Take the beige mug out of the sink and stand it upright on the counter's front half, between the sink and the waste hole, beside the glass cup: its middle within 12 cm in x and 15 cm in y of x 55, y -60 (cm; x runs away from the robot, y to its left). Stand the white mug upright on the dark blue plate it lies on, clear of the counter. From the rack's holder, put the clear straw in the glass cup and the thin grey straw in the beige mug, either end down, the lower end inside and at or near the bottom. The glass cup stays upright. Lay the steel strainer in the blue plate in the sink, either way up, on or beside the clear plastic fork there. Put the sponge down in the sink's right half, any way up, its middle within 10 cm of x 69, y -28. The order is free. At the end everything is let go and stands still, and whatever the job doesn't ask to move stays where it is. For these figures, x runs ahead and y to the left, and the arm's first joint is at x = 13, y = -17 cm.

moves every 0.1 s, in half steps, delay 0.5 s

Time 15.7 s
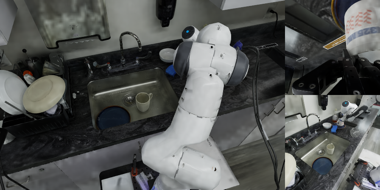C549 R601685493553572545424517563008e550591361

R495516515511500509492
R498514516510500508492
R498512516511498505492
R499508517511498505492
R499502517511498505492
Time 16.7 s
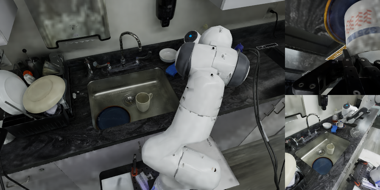C549 R601693492548575544429504571008e552593362

R500498512
R501498509
R503498508
R504498507
R503498505
R502498503
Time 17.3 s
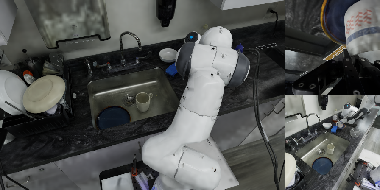C549 R600693493546575547429500570008e553594362

hold
hold
hold
hold
hold
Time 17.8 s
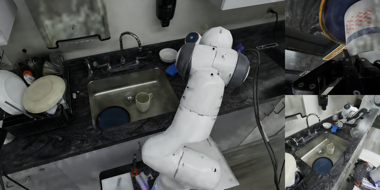C549 R601693494546575548428500570008e553594363

hold
hold
R501498497499500498527
R499496498499500498527
R498494497499500498526
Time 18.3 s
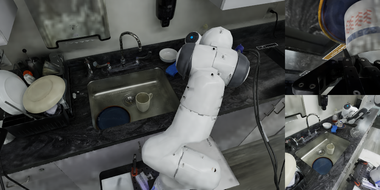C549 R601693494546575548428499570008e553595363

R497498492499500498517
R491480482497500499509
R485460474
R464432457494496502500
R447414437489494502500
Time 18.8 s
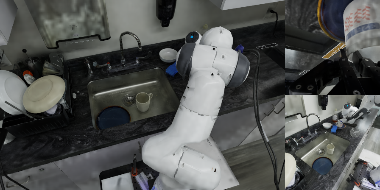C549 R601692495546574549428499570022e553594363

R427432419481488503500
R414456406474484505500
R415484403472482504500
R413500401470480505500
R415508400468478506500
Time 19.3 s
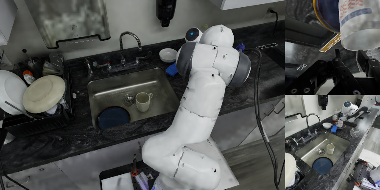C549 R599684496546572552427498568036e552592360

R419510402470478505500
R417510404470476505506
R415512403470476505506
R418514405470478505505
R416518405470478505500
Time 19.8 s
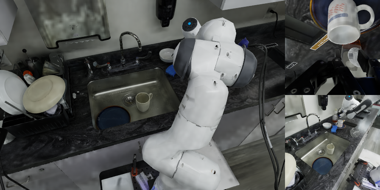C549 R583673488537578550418502557036e547581349

R416520405470476505500
R420522407473476506500
R420526407473476506500
R421530406472476504500
R423532409472478504500
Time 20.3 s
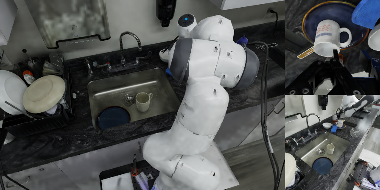C549 R568672479527585546410506542042e543576342

R422536410473478506500
R420540411473478506500
R424542414474478505500
R422546415476478504505
R421548416477480505505
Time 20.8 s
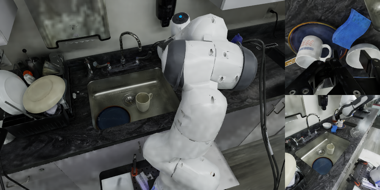C549 R552674470518591539404508526042e538573337

R423548419477482505500
R423550419477484505500
R424552421479484504500
R428550423479484504500
R428554423481486503500
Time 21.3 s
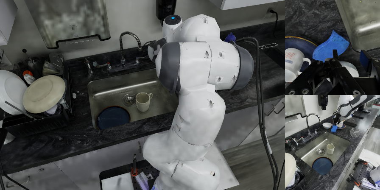C549 R539678463511594532401508512045e535572334

R426558424481486503500
R428558427482488505500
R428562430482488505500
R427566433482488505500
R430566438482490505500
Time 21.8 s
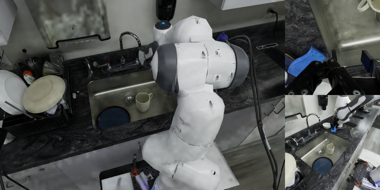C549 R525686455506597525400506500047e532571334

R430570438483490507500
R430572441484492505500
R434572443486492504500
R433576446488494503500
R436578451489494502500
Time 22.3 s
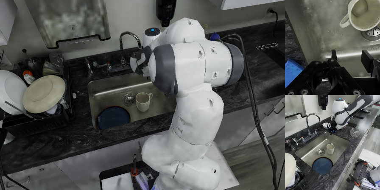C549 R511694447503598519401505490047e530572335

R443578454489496502500
R460564462491498501500
R475562469494500502500
R486558476
R490556478496500501500
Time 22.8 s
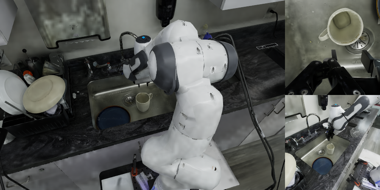C549 R498703440500599512402502483047e530574340

R493554478
R495548477
R497542481
R497538481
R498538482
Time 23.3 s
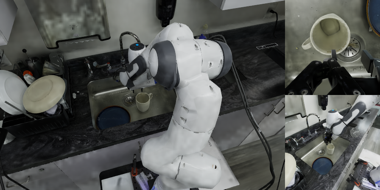C549 R491713437498600509402500479047e530577346

R496538483
R498534482494502499500
R499528484
R503522486
R504518488
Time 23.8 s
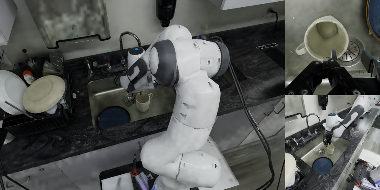C549 R489718436498600509402500479047e531579349

R504518488
R503518486
R503516486
R502512489
R502506492
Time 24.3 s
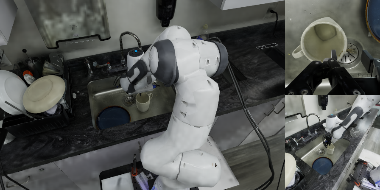C549 R488720436497600508402499479047e531580351

R502500496
R502498496
R501498497
R501498497
R501498497
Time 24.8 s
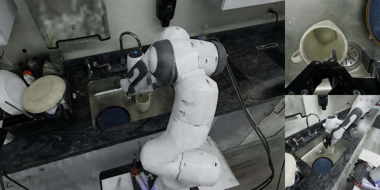C549 R489722434498600507402499479047e530581352

R502498496
R502498496
R502498496
R503498498
R502496499
R502496499
R502496499
R502510499
R502522499
R500542500
R497560502
R492564506
R490562507
R489546509
R490530514
R489520517501500502460
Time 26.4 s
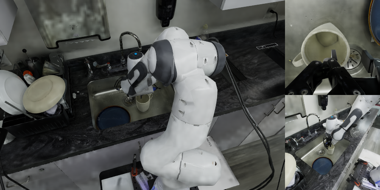C549 R490724433499600506402501480047e530581353

R490514518503500501460
R490514518503500501460
R489514517501498502466
R490512514501498502475
R493510512499500503484
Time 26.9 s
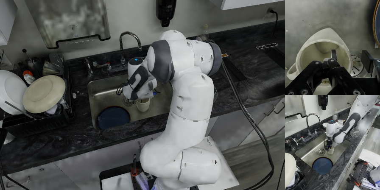C549 R490731432499600506402500480046e529584357

R496508505498500501492
R498512497498500501494
R499494496498500501494
R498478494498500501494
R499450491
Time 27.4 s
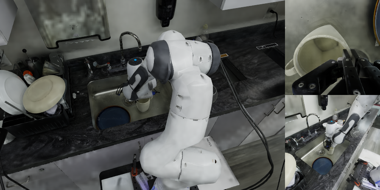C549 R489732435499600508402501479007e529585358

R501422490
R502424489
R511434488
R513450484
R514462481
R513470484
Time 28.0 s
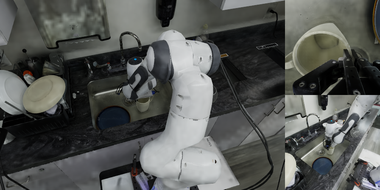C549 R488731435498600508402500480006e529585358

R511476491
R507482496
R502490499
hold
R498502504
